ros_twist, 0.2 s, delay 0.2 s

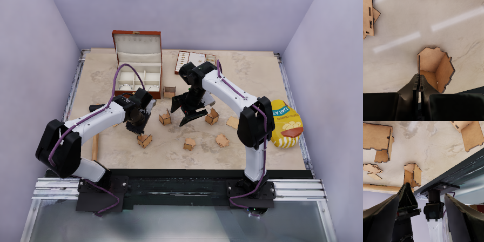R 252 4 149, -17 26 -95, -85 -53 1, 68. L 215 171 69, 23 -8 -97, -35 -94 0, 2. Camera -193 -7 960, 47 0 -88, 3 -100 2

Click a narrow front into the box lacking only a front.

right_twist: {linear: {x: 0.000, y: 0.000, z: 0.000}, angular: {x: 0.00, y: 0.00, z: 0.00}}
right_gripper: {position: 0.068}
left_twist: {linear: {x: -0.001, y: 0.002, z: -0.002}, angular: {x: 0.00, y: 0.00, z: 0.00}}
left_gripper: {position: 0.000}
